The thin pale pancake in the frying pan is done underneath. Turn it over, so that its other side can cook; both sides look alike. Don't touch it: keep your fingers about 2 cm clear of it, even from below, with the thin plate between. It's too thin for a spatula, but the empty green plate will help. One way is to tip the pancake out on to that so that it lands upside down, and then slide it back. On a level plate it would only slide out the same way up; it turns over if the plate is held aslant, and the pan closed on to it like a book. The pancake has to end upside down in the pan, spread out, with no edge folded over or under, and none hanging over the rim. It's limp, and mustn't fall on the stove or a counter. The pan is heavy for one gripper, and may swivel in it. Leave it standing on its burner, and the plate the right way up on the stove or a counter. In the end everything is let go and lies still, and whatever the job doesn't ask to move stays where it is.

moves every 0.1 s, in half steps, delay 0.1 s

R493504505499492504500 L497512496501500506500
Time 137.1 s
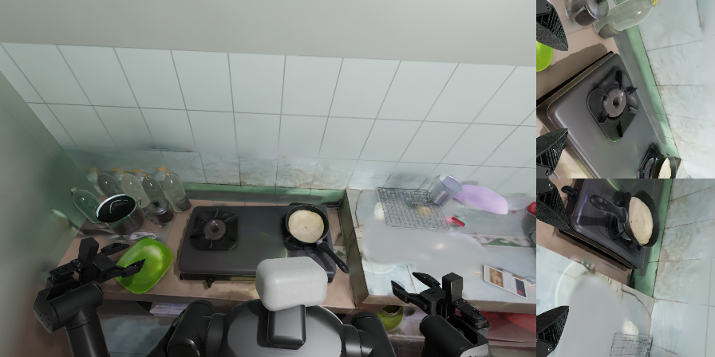C550 R629730328474560576595502532092e610739233 L387728347548559565581498442093e402724245

R487508509499486506500 L495522493504500509500
R486508513500484508500 L494530489504500509495
R484508513498484509500e523480492 L494530489502500512495e515492462
R484508513498482509500e528474486 L494530489502500512500e512488459
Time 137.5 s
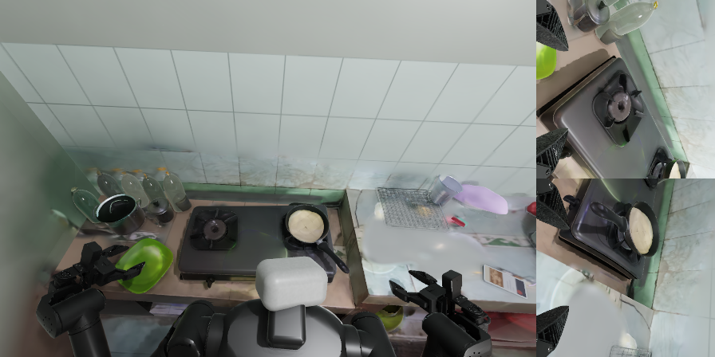C550 R626732331462558572591507542092e612738234 L386732346543560567581507442090e405726242

R489510506496484509500 L493532485502500512500
R489510508498486511494 L493530487504500509500
R484510511498484511494 L494530489502500510500
R484508513498484513495e526476495 L494530489502500512500
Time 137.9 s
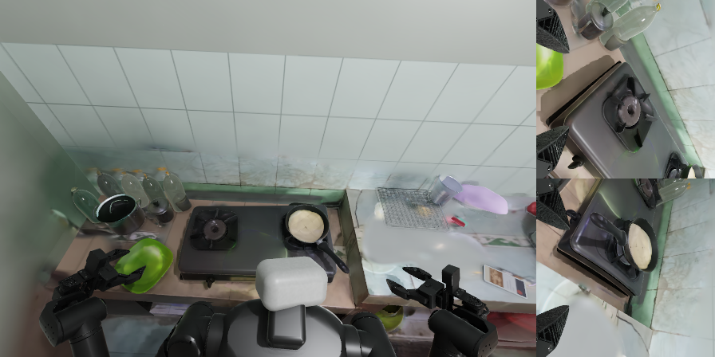C550 R624734332452557567586513550091e616735234 L384737344539562568580514442088e408725237

R484508513498484513500e529470490 L496530491504502511500
R489512506496486511500 L496530491504502511493e520502476
R487512509496488513500 L494532489502500510493e520500478
R484510511497488515500 L493534487502500510494
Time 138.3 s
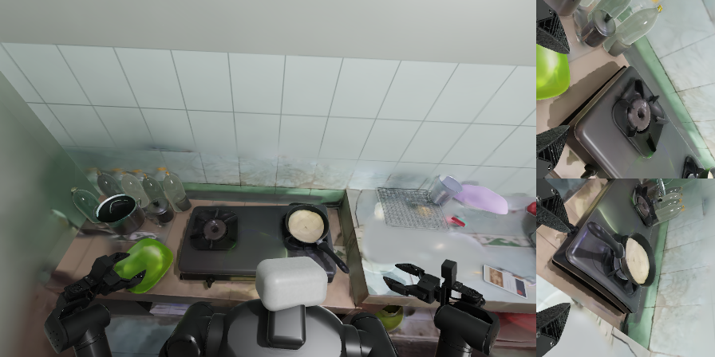C550 R620735335439553560577522559087e621731234 L382743342533564570578524442084e412727233

R484508511497488515500e527474503 L492532489504500509500
R484508511497488515500e528470499 L493530487504500509500
R489514508493490516500 L493530487502498512500
R486512511493492516500 L494532489502498512500
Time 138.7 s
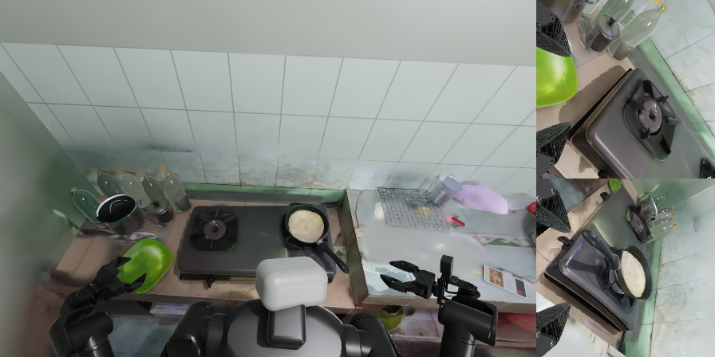C550 R617737337430547554570530564087e624728235 L381748341528564572576531443081e416728230

R484508511495492515500 L496530491504500509500
R484506511495492517493e518484511 L494530489504502509493
R486506513495494517493e520480508 L491532487504500509493
R488512511491496516494 L494532489502500510494
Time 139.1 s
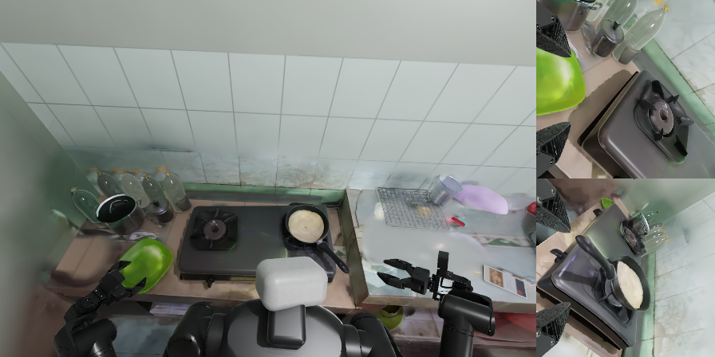C550 R614738339422540549563540567084e627727239 L379753339523564573572539443078e421730228

R486512511491496518500 L494532489502500510500
R486508513493496518500 L494530489504500511500
R486508513491498518500 L493532487504498509500e517492480
R484508511491498516500e512490512 L493532487504500509500e512488479
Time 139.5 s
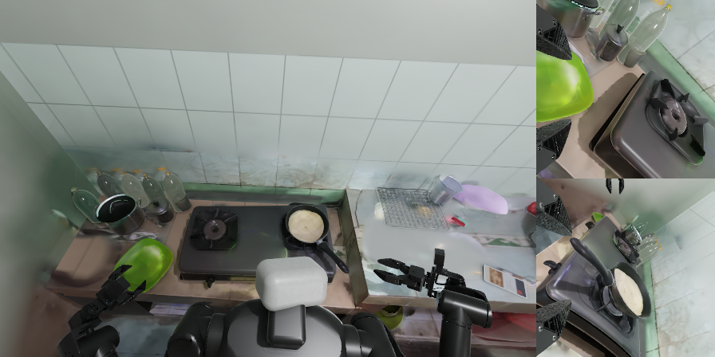C550 R611740341416532544554553565080e629725242 L377759337516563576569548445074e425731226

R484506513491500516500e512490510 L495534487502500510500
R486510511489500514500 L493534487502500510493
R486510511489502516500 L496532489502500510493
R486508513491502516500 L491532487502500512494e507486482
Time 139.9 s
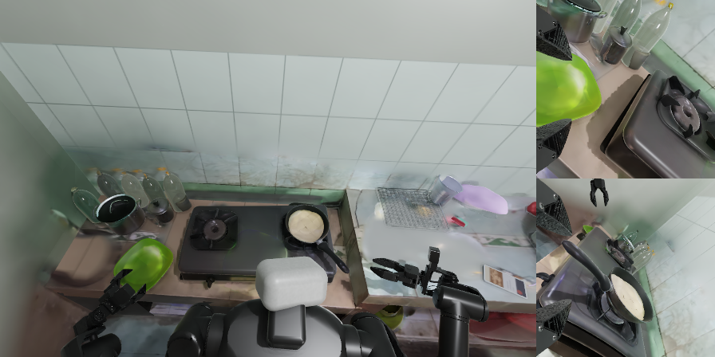C550 R608742344413526542548563561080e631725245 L376765335511563577564555446069e427730223

R486508513491502514500 L494530489504500511500e504482481
R486508513489504514494 L495534485502500510500
R486506513489506514494 L495532487502500510500
R484506513489506514495 L493532487502500510500
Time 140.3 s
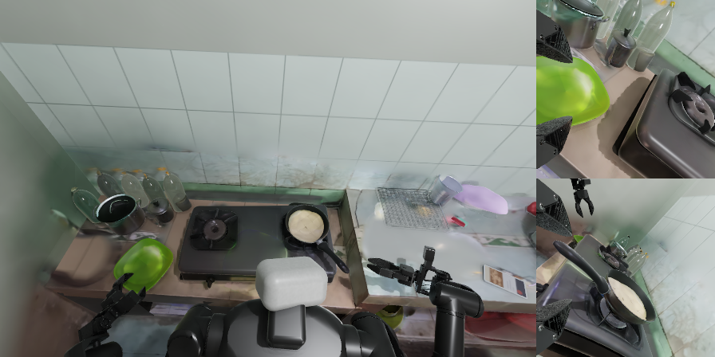C550 R605743346412520543543573554076e630727248 L374770333506561579559562447067e429728220

R484506513489504514500 L494530489504500509500e499484486
R487506515488504512500 L494530489504500509493e495478485
R487508515486506511500 L495536485500502510493
R484506513486508511500 L496532489502500512494
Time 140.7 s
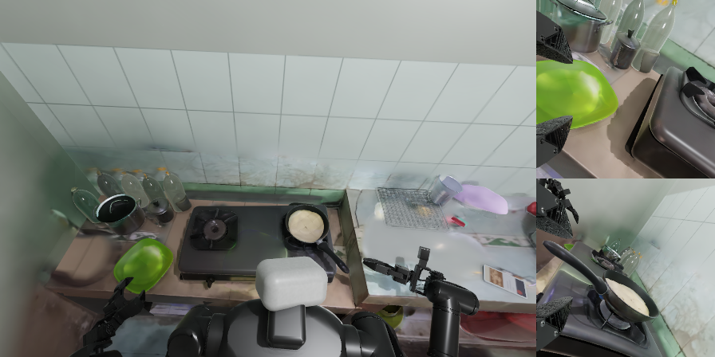C550 R602745349412517545538581544074e629729251 L372776331501559581553568449062e429727219

R484506513488506512500e499504506 L494530489504500511500
R487504515488506511500e503498506 L496530489504500509500e494484491
R488510512485508509500 L492532489504500509500e488478488
R486506513485508509500 L497534486500502510500
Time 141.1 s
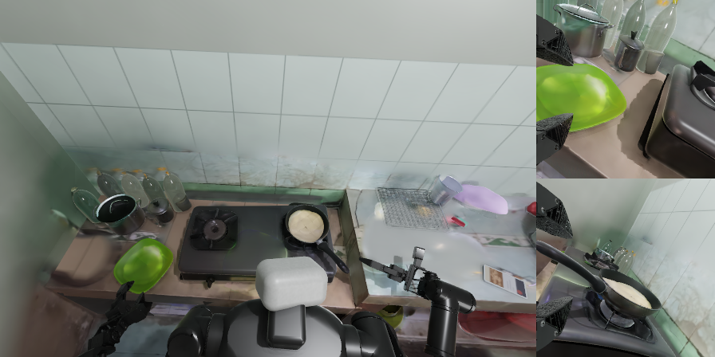C550 R599747351413516548534588534074e628731253 L370781330496556583547574452060e430726218

R486504513488508511500e494508511 L496534489502500510500
R489502516487508509495e498504509 L494530491504500509493
R490512512483508507495 L496530489504500509493e491486494
R486506513485508509500 L494528489504500511495e486480492
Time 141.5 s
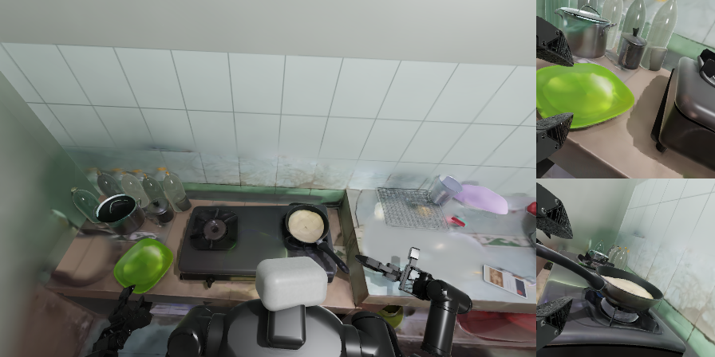C550 R597749353415516550531592523072e627733255 L369786328492554584541578454057e430726218

R487500515488508511500 L497534486500502510500
R488506512485508509500 L496534489502500510500
R488510512485508507500 L494530491504500511500
R488508512485508505500e514484487 L496530491504500509500e490492500
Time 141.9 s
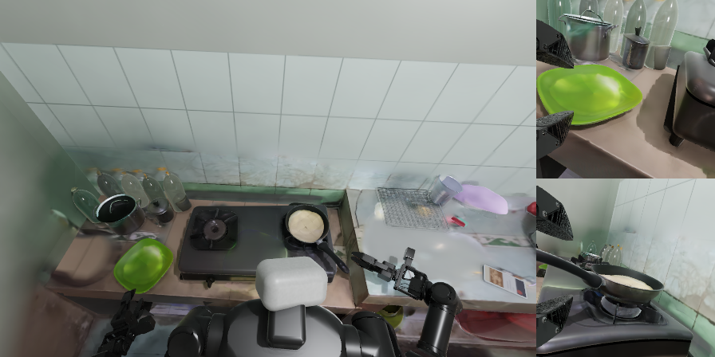C550 R594750356418517554527596510069e626734256 L367792326488550586533583456054e428724217

R486508513485508507500e524472475 L494530489504500509500e485488499
R485520505481506506500 L495534487500502510492
R484522503480506504500 L496532489502500510492
R487516505484506503500e522468477 L497526493504500509494
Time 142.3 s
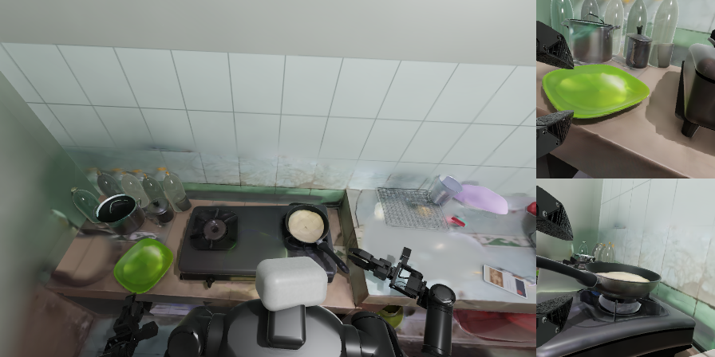C550 R592751359420519557523597500069e628730254 L366797324484547587527587458050e427724218

R486512503486506503500e524466479 L497524493503500507500e488496502
R485514499486504503500 L497522493501500506500e484490501
R488514500488502502495 L498522492499502506500
R490510502490502502495 L498520492501500506500
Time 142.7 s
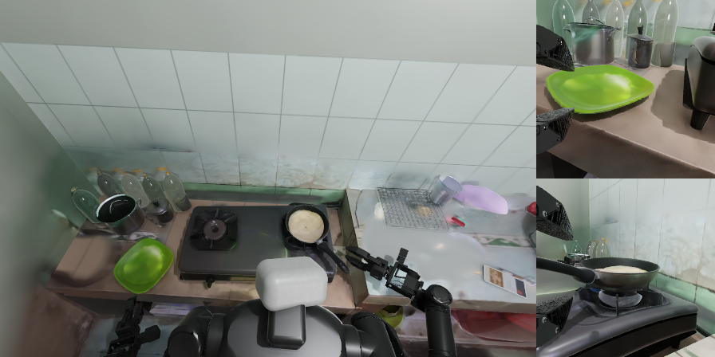C550 R589753361422523559520597489069e632726250 L365801323481544588521589460046e425724219

R491508504490504502500 L497518494501500506500
R490508502490504502500 L497514496501500506500
R490506502492502502500 L497514494e488494502
R492506502494502501500 L497512496503500504500e484492503
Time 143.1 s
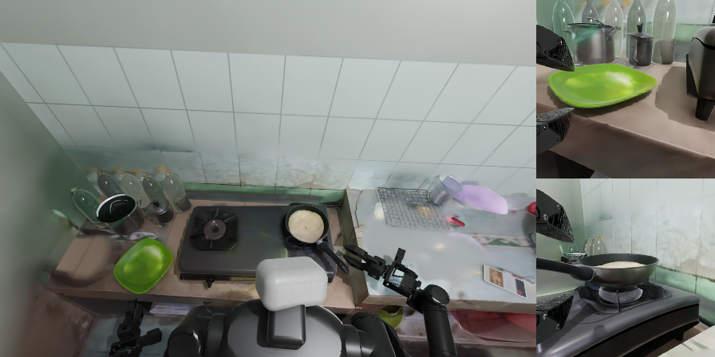C550 R588754362424525560518597483065e632725249 L364804322479542588518591461046e425725220

R494504501494502501500 L499514496
R494504501494502501500 L499514494499500504500
R494504501494502501500 L497510496
R494504501 L500508498500500502500
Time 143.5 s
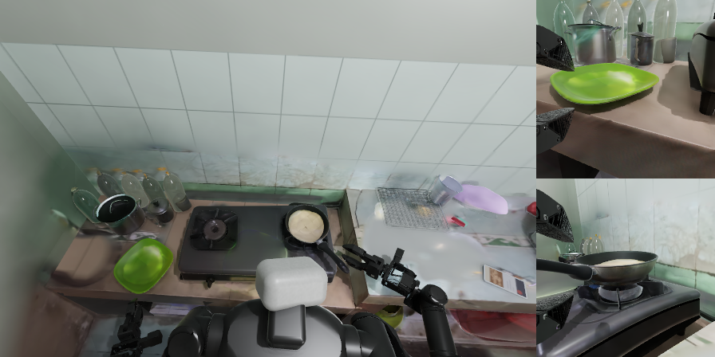C550 R587754363425527560517596479065e633724249 L364806321479541589515591461046e423724220

R496504499496500501500 L500508498
R496502501 L500506498500500502494
R496502501496502501500 L500504500503500504494e490494502
R496504501 L500506498e488492502
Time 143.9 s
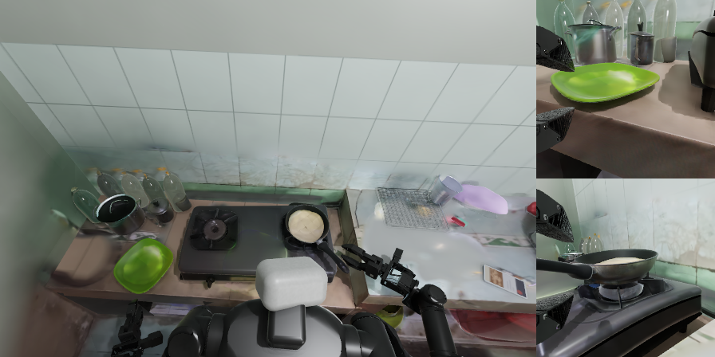C550 R587755363425528560517596477065e633723249 L363806321478540589513592462044e423725221

R496504499496502501500 L501510496
R496502501 L499508496
R496502501 L498506498500500502500
R496502501496500501500 L500506500
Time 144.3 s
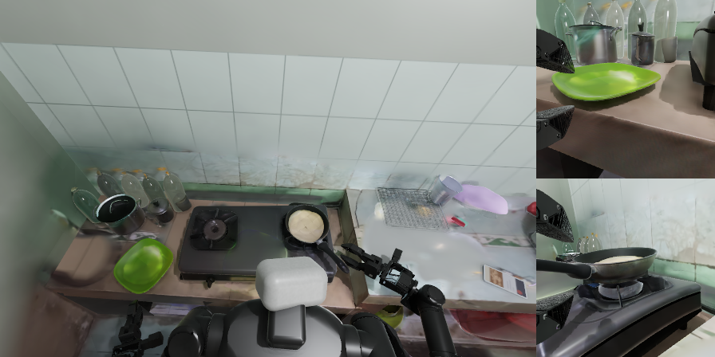C550 R586755364426528561516595475065e633723248 L363808320478539589512592463041e422724221

R498502502 L500506498501500504500
R496502503498502500500 L498506498
R496502501496502501500 L498508498
R496500499e504492497 L500506498
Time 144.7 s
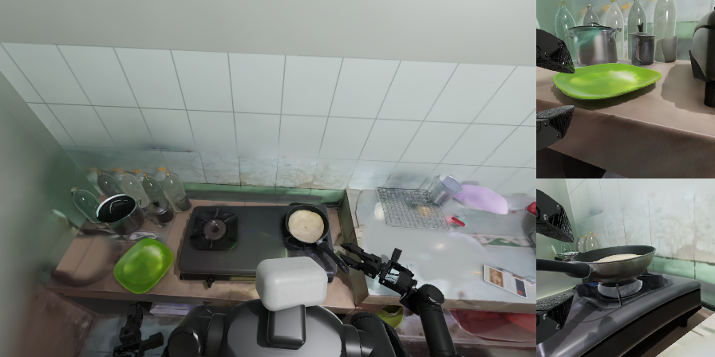C550 R586755364426530561515595472065e633723249 L363809320477538589511592463041e422725222

R498502500 L500504500500500502500
hold
Le492494502
Le492492500
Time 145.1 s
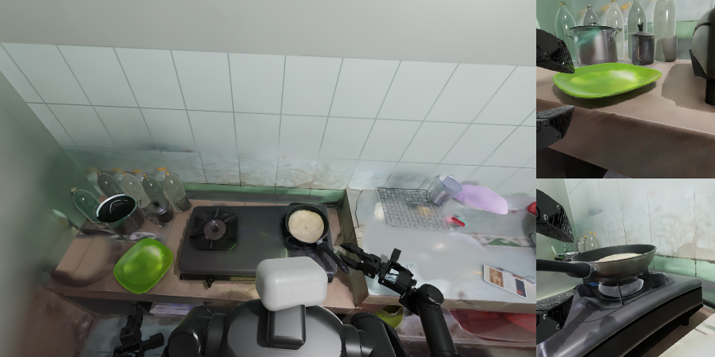C550 R585756364426530560515595471065e634722248 L362809320476537590510593464041e422725222

hold
hold
hold
R488504502 L496506509
R478508504 L492512520
